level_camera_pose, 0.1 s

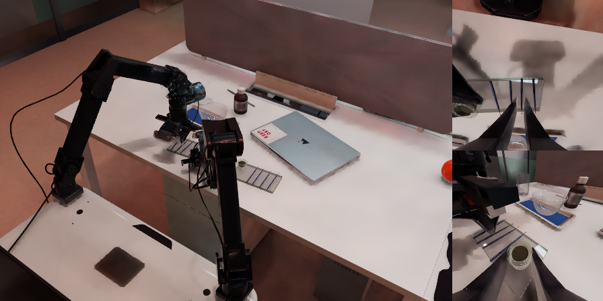R -77 911 1127, -25 28 93, 96 0 26, 35. L -156 903 1161, -2 100 0, -88 -1 48, 14. Camera 940, 0 63 78, 100 0 0
R481728532475528593596500526035 L461726540498600500412499548014

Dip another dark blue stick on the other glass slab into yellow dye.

R481728532475528593596500526027 L461725542501600500413500550014
